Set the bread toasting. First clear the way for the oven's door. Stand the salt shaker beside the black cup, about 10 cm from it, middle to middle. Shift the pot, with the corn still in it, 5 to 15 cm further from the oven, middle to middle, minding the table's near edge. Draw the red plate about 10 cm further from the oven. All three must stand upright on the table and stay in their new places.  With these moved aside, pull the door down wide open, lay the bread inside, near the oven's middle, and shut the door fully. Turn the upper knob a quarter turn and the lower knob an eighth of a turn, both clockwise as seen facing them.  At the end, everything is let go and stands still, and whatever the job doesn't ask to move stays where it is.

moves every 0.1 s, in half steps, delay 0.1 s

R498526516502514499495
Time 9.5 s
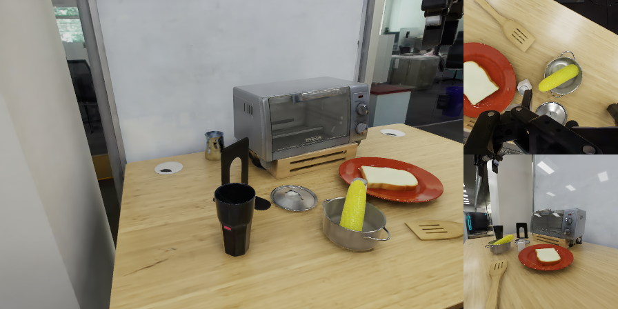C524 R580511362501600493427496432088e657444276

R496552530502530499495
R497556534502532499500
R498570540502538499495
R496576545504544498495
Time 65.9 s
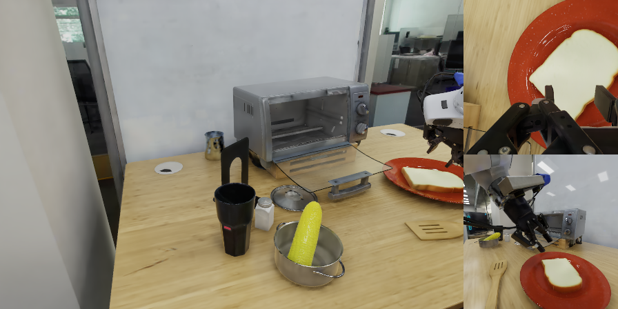C524 R633579409525580554547539421048e645445303

R568504560471494484505
R574502564472494480505
R581504565471494478506
R579506566471494478500
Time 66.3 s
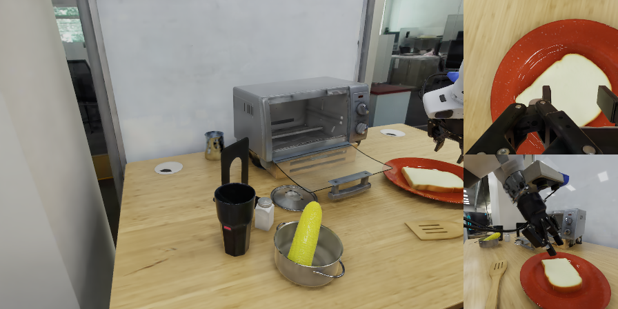C524 R644579414532585541551521416053e644446307

R566508561475494483500
R550520555481494486500
R536528548487496490500
R529532542490496491500
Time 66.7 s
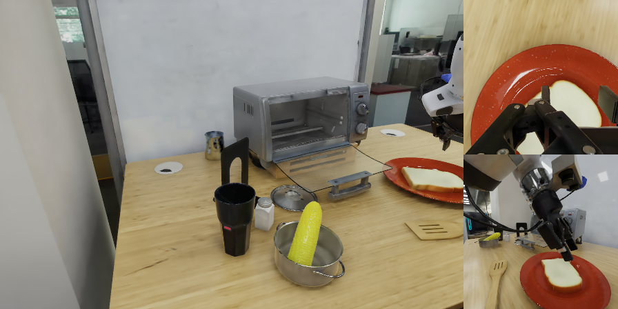C524 R651580417538587533553509416055e643448311

R524532540491498493500
R521526539491498495500
R519520538494498496500
R519518538495498498500
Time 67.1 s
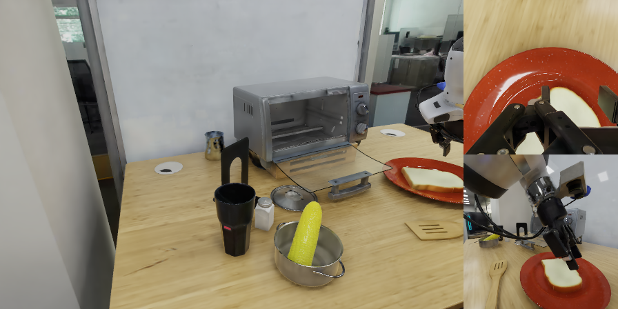C524 R654585419541587529554503416055e641450317

R518516536495498498500
R518516536495498498500
R515514535
R510508533
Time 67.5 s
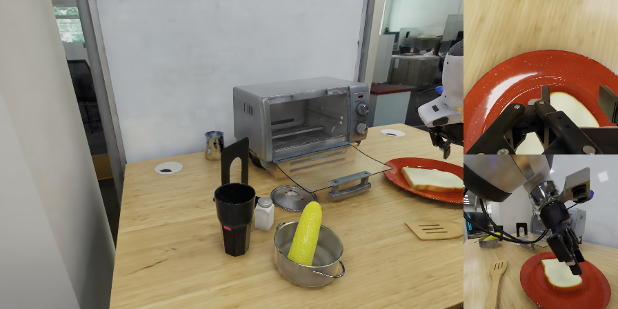C524 R656587419542587527554501416055e640451319

R507506532
R506502530
R506500528
R506500528
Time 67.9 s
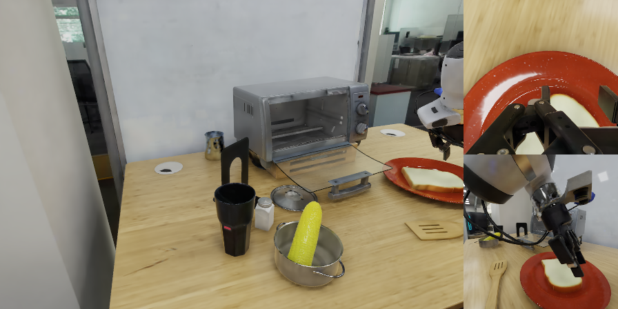C524 R656588420542587527554500416055e640452320

R504502524
R502504519
R500504509
R497502503
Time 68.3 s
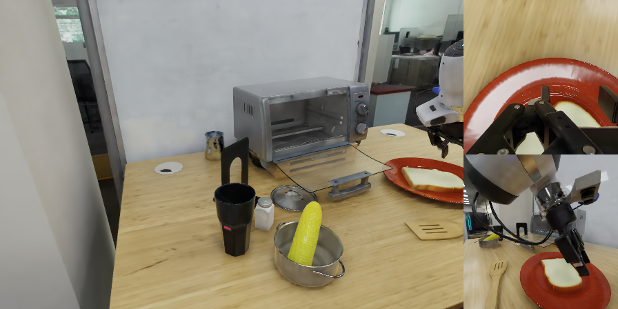C524 R657588423542587527554500416055e639453322

hold
hold
hold
hold
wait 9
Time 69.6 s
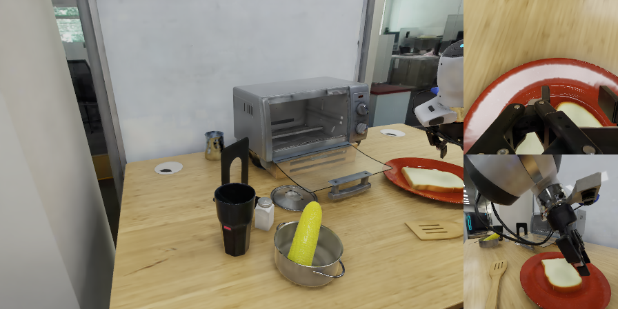C524 R657588424542587527554500416055e639453323

R500500496
R500502496
R500502496
R500526496
R498550496
R499562498
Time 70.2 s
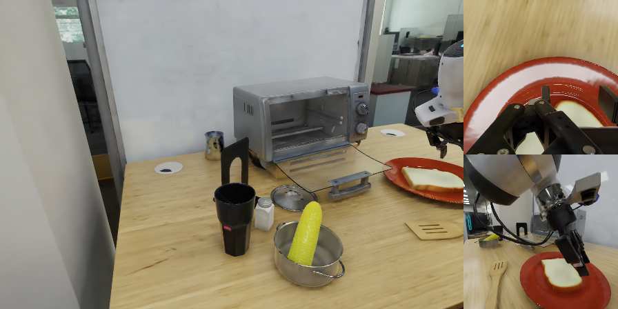C524 R656589423541587527555500416055e639454323

R502568504
R506560508
R507546512
R505530515505502496500
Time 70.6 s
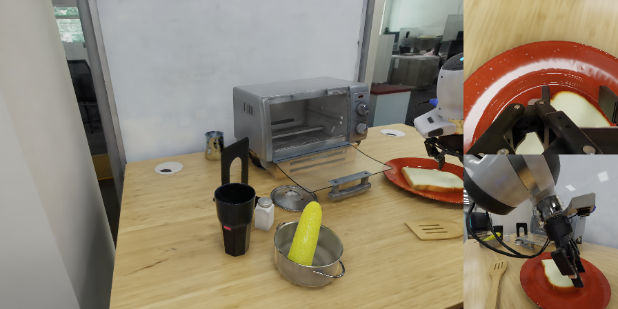C524 R656597421540588526555499416055e638456326

R498518516505502496500
R492512512504500494500
R486510508504500494500
R471510499504500494500
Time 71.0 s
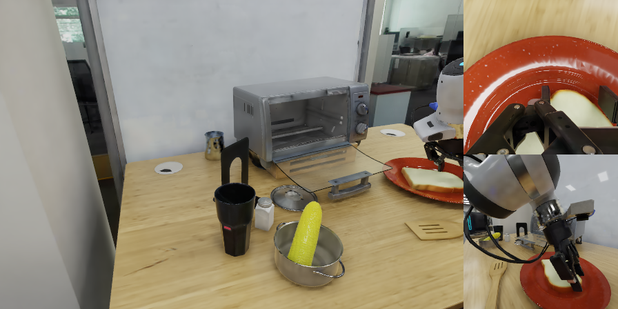C524 R655598420540588526555500417055e637457328

R460510489504502494500
R452510480504502494500
R450510471502502495500
R453506466501502493500
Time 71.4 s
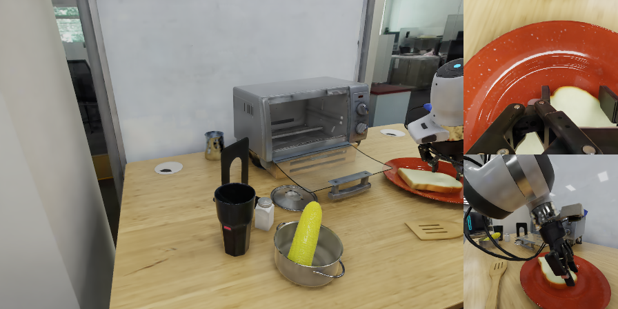C524 R650599420539588527556501417055e636457327

R453504462501504493500
R455504461501504493500
R457504462501504493500
R466504467501502493500
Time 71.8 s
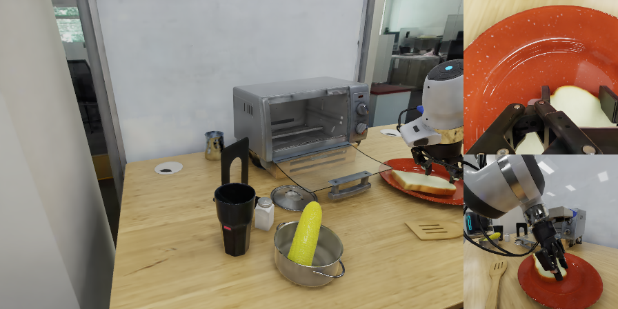C524 R642599415539588527555501417055e634456325

R478502475501502493500
R484502479501502493500
R484506479501504493500
R481510476499504494500
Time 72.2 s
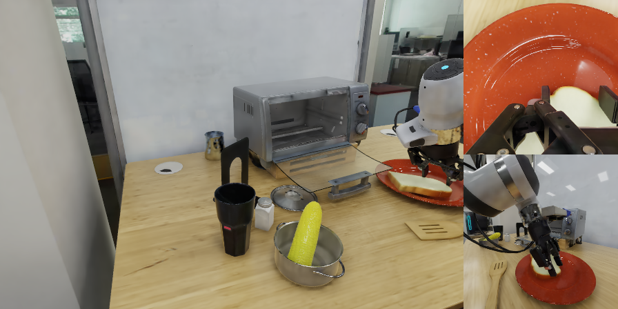C524 R640598414539588528556501417055e633455323

R479510476499502494500
R476512475499502494500
R479512476500504496500
R484512479502504495500
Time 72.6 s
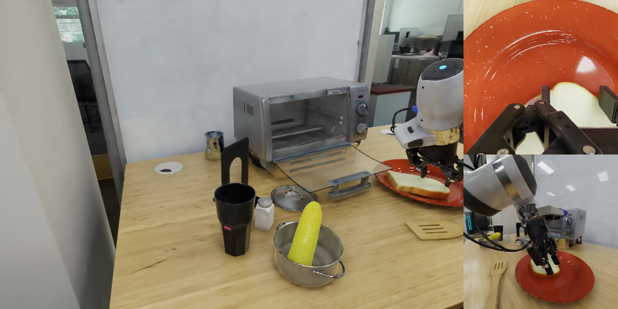C524 R637598412539588527556501417055e633454322

R492508486502504495500
R495506489501504493500
R498506490501504493500
R498506490501504493500
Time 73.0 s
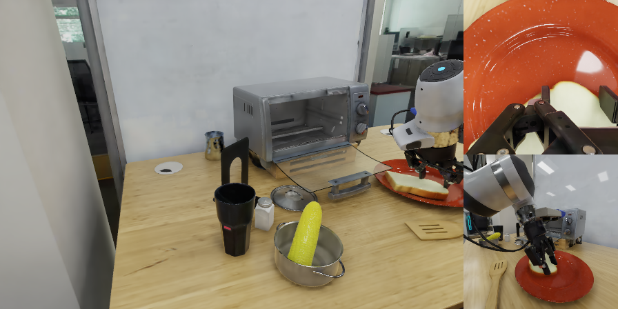C524 R636599411539588527556501417055e633454322

R498506490501502493500
R499506492501502493500
R499506494
R501506497
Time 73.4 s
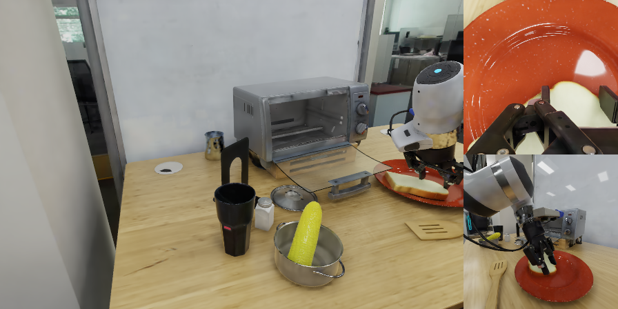C524 R635599410541587527555500416055e632454322

R501506497
R502506499
R502506499
R504468500
R508430503
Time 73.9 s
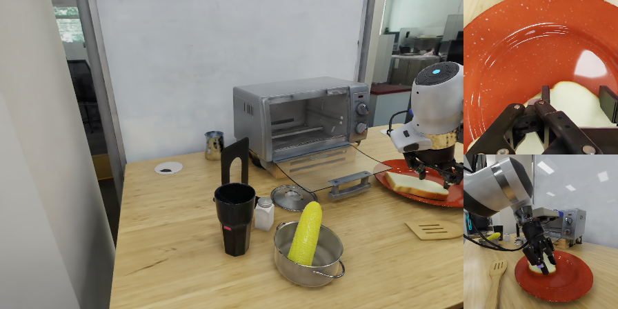C524 R635599410542587527555500416055e632454321

R499408498510512502500
R489394494518520507500
R476406484528530510500
R468426477532536512500
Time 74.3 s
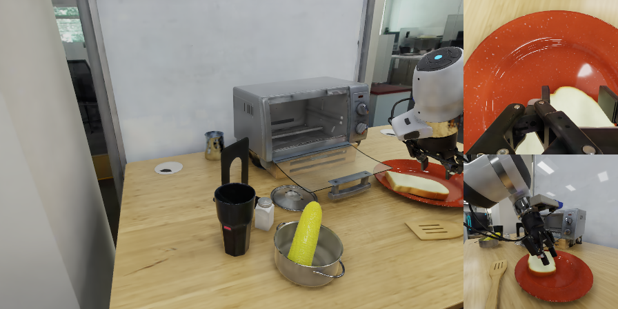C524 R635589410543585530550505413055e635451316

R465446476535538511500
R466460478537538510500
R469464483537540510500
R468466486537540510500
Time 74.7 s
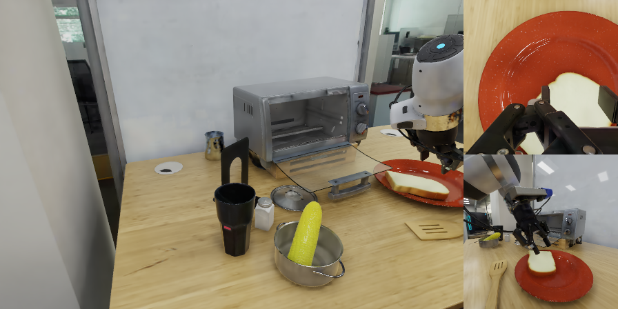C524 R628583406545582536529525408055e637447308

R468464488539540509500
R467462490539538509500
R467462488539538509500
R467462490540538511500
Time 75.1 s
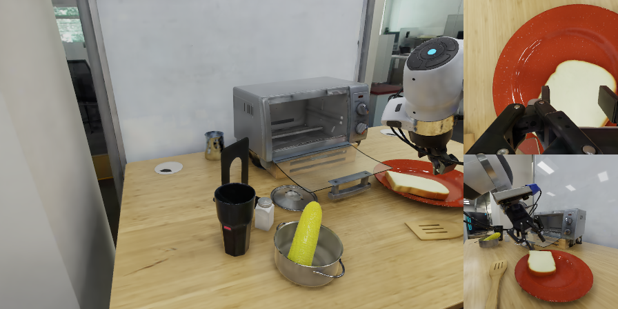C524 R623580403548578540512540409055e636447306

R467462490540540511500
R467462490539540509500
R467464490539538509500
R464464492539538509500
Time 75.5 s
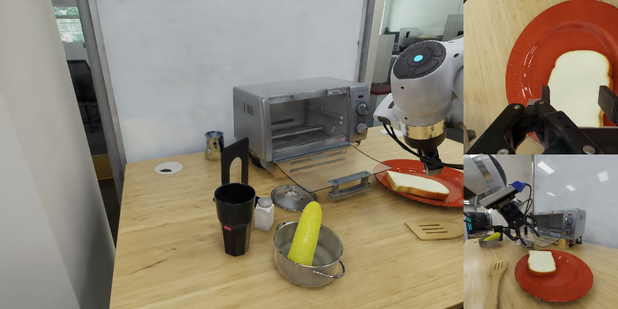C524 R617577399554571545490558419055e634446303

R463464494539538509500
R462464497539540509500
R460466498538540512500
R456470495536542513500
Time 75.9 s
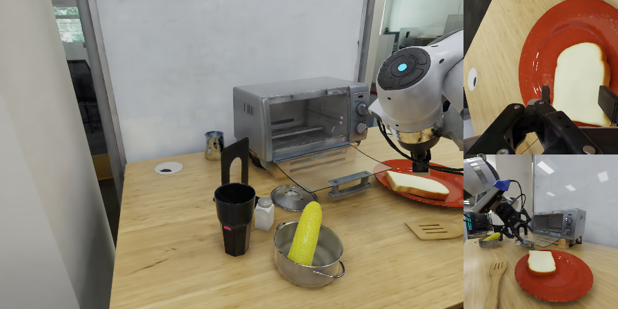C524 R612573396559565548475571434055e633446302

R456480495535542511500
R454488494535544511500
R460506498526536509495
R469520503518526505495
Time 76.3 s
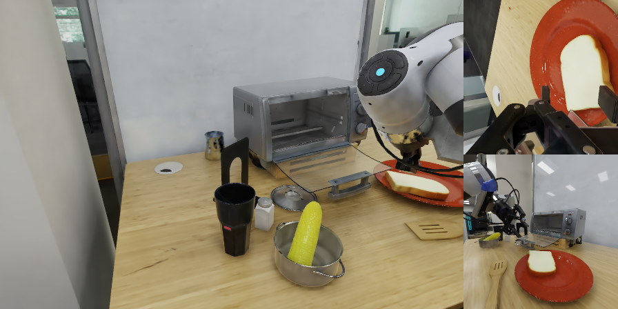C524 R607569393564560548460579454055e629447302

R477526508510520502500
R485526511507516501500
R485522511505514502500
R484520509505512502500
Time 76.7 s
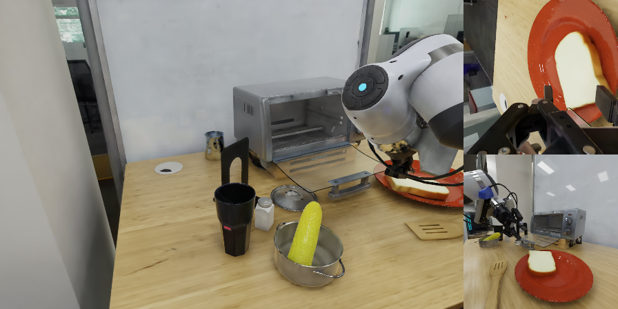C524 R605573393566558547455581464050e625449305

R483518507505512502500
R483516507504512500500
R485512506502510499500
R486508508500508500500
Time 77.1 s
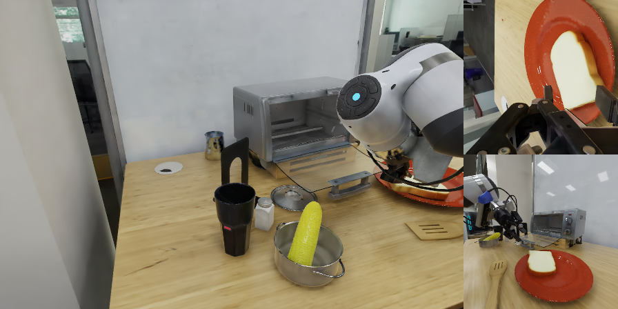C524 R604576392567557547453582468050e622450307

R489504509498506501500
R491500508
R491500508
R491500508
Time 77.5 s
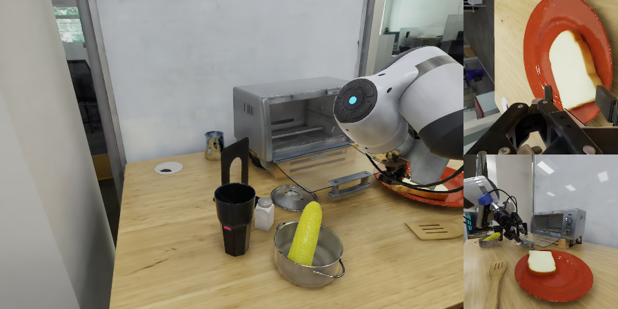C524 R604576392568557547452582468050e621451307

R492500508
R496502506
R500502504
hold
